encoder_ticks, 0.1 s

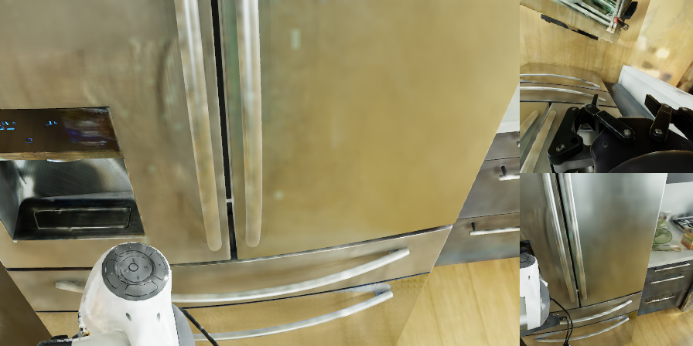R joints 15 -51 4 -139 18 97 -3, 277 173 334, 5 28 -96, -32 91 25, 88. Camera -59 -47 1414, 50 0 -87, -1 -100 0
2213,1471,2092,461,2255,3149,2019,88

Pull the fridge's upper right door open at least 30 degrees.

2195,1471,2054,522,2203,3139,2002,80
